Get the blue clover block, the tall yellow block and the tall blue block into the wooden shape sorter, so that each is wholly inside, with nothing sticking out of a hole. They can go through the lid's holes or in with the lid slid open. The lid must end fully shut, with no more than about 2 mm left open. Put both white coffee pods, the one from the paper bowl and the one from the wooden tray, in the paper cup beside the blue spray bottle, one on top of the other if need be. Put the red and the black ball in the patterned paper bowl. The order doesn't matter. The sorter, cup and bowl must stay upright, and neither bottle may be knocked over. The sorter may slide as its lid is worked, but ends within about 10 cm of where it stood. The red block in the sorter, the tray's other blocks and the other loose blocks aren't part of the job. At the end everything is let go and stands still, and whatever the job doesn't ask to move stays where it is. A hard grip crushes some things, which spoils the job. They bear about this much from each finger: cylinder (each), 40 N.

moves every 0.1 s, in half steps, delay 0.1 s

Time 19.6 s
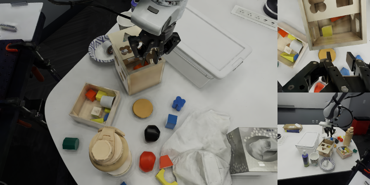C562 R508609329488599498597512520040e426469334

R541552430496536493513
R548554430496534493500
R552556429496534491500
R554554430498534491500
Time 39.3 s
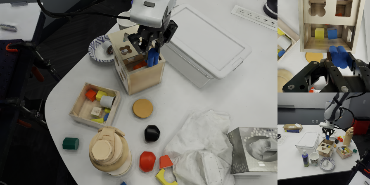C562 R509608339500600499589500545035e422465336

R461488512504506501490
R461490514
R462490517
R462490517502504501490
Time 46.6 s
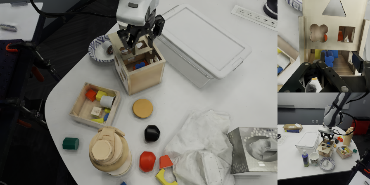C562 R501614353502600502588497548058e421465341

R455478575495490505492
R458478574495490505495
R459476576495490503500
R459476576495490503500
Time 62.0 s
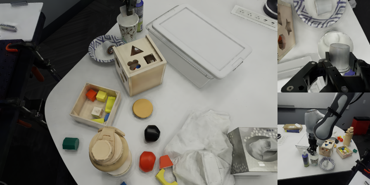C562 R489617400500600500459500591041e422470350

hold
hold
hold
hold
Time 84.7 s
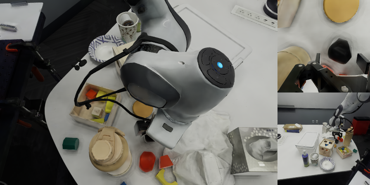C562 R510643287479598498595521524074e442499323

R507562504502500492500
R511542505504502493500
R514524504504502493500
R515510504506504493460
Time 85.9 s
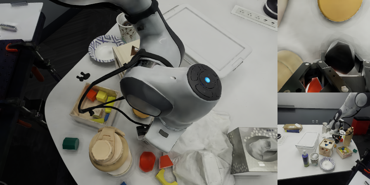C562 R512650287481598498595519523057e443504322

R511396538501502496490
R512366557501506498490
R508350572501510498490
R499344581499510502490
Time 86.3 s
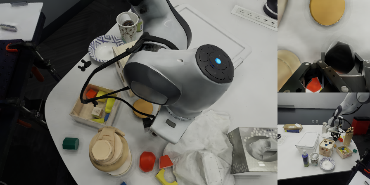C562 R519637293486599500597513522057e441496325

R491346580498512501490
R477364579497512503490
R464384573497512503490
R446408570497510505490
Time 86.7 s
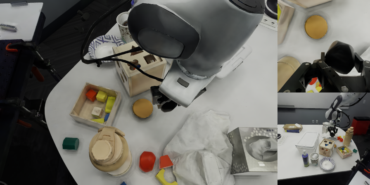C562 R523618307489599501598510517057e436484331

R434428567497510505490
R422444566497508505490
R418454565495508503490
R415464564496508501490
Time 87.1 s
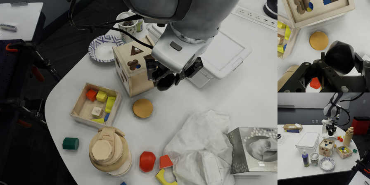C562 R517611319489599502599511513057e430476336

R411472561494508498490
R409476561494508498490
R410478559494508498490
R410478559496508499490
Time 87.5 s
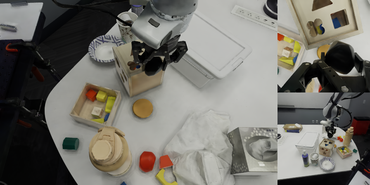C562 R509610330490600502599510509057e424469341

R412476559496508499490
R414476560497508497490
R416476560497508497490
R416476560497508497490
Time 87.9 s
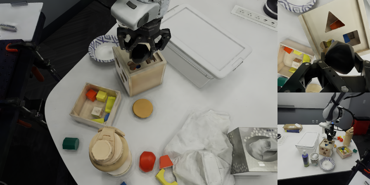C562 R499609341491600501599508506057e419464344

R416478560497508497490
R416478560497508497490
R416478558499508498490
R418480559499508498490
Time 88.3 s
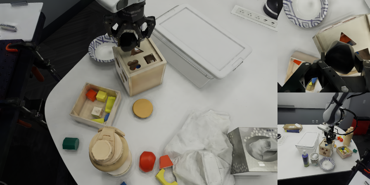C562 R490609352493600501600507502057e413460348

R418480559499508498490
R420488559499508496490
R420498559499508496490
R423516554499510496490
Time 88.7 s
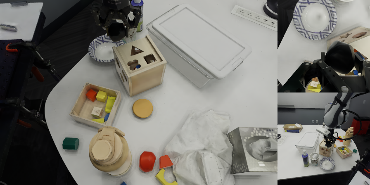C562 R481609363495600500600505499057e408458351

R427530549499510496490
R436548537499510496490
R445564527499510496490
R460580512499510498490
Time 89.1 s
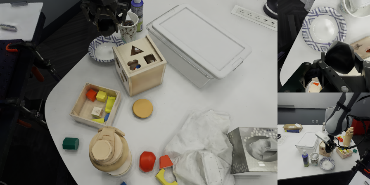C562 R472615371497600501600503495057e407459355

R470586502497510497490
R483568495496508499490
R489560493498506499490
R495550495
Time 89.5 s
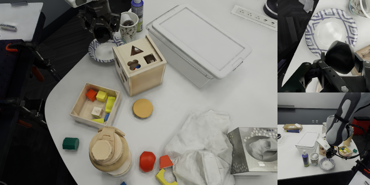C562 R467626372498600500600502491057e411464359

R499544498501504498490
R499540498
R501532496
R501526496
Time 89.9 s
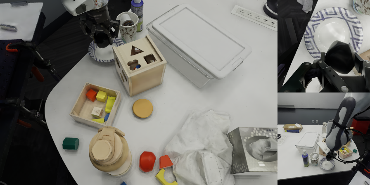C562 R467632372499600500599501488057e415469360

R501522496501500498490
R501520496
R499520496
R500522494
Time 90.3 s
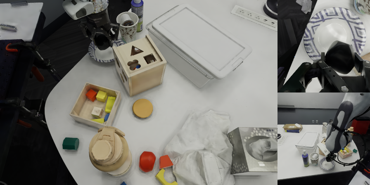C562 R466635373500600500599500487057e417471361

R502518494
R502512494
R502508494
R502504494
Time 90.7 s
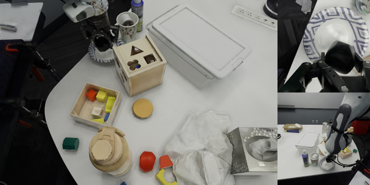C562 R466637373500600500599500486057e418473361

R502502492
R502500492
R502500492
R502500492
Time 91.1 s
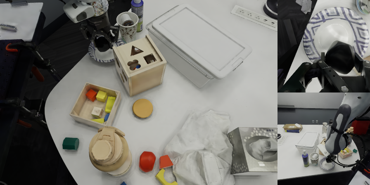C562 R466637373500600500599500487057e418473361

R502500494
hold
hold
hold
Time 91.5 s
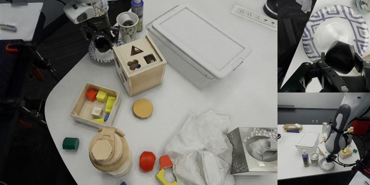C562 R466637372500600501599500488057e419473361

hold
R497512497
R493522496
R493534496
R494542498
R498544501
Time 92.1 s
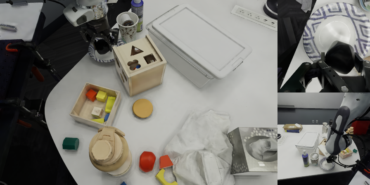C562 R465640371500600500599500488057e420475361

R501540502
R503528505
R505516505
R504508507500502500517
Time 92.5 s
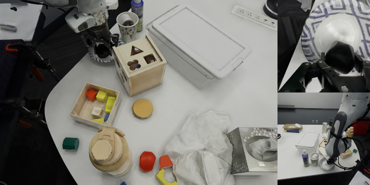C562 R465645370500600500599500488057e423479362

R502502507500500500517
R500498506500500500517
R498498506500500500510
R497480503
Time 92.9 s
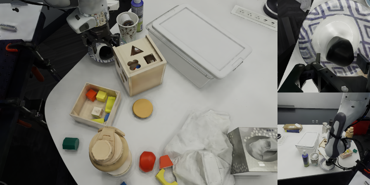C562 R466645371500600500599500488074e423480362

R497460503
R497420503499506502500
R493382502498510501500
R485346502497522505500
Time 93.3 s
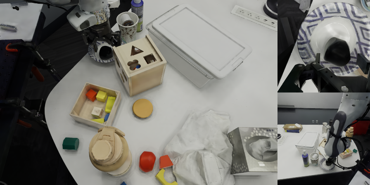C562 R468641371501600499599499488074e419475363

R476324506496530507500
R467362506498526508500
R463362498497528510500
R464364486495532509500
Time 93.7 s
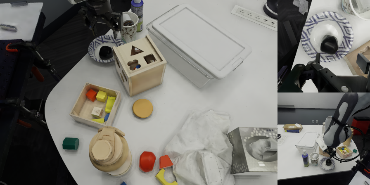C562 R469620374500600498597499477074e405463363

R477366461491538510500
R487366449493542511500
R493394432493540511500
R499420419495538509500
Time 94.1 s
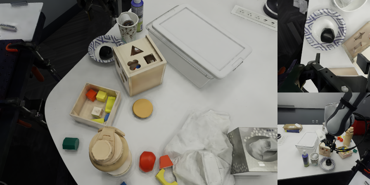C562 R471603369497600494592501460074e396454357

R505448410495534509500
R508468409494530507500
R514478409494528507500
R520482410494526507500
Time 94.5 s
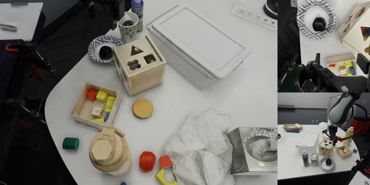C562 R474598356494600494585502447074e395451351

R524482409494526509500
R531484407492526508500
R534486405492526508500
R536490404490526508500
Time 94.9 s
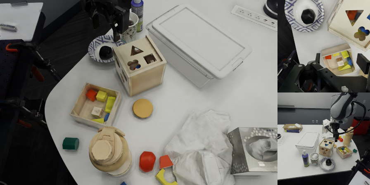C562 R478596344491599494578503438074e398451349

R538492405490526508500
R538492405490526508500
R537492406492526506500
R537492408492526506500
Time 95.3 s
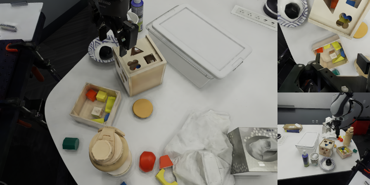C562 R484595330489599492571502430074e402453348

R539492409492528506500
R539492409494528509500
R539492409494528509500
R539494409494528509500
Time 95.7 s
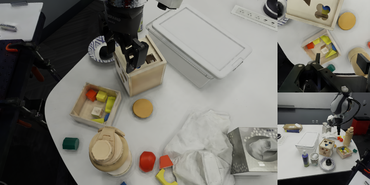C562 R490594317486599491563502422074e408456347

R539494409492526508500
R541494409492526508500
R541494409492526506500
R541492409492528506500
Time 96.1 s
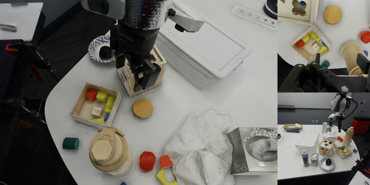C562 R496593304484598490554501416074e414461345

R539492407494528509500
R539492407494528509500
R541496408494530509500
R543502408492530508500
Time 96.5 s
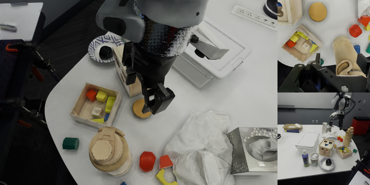C562 R501592291481598491545500410074e421467343

R542516412492532508500
R541528416492534508500
R536550427492534508500
R532566436492534508500
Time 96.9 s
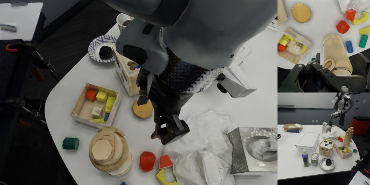C562 R506594279478597491532498405074e429475339

R526582451492534508500
R520590462494532509500
R517594474494532509500
R514594479494530509500
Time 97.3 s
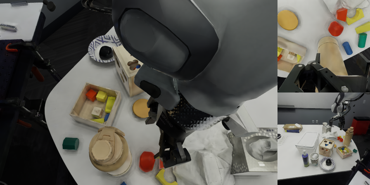C562 R509607273475596492519496402074e436486335

R513592483494530509500
R513588483494528507500
R512564487495522505500
R510554486495520505500
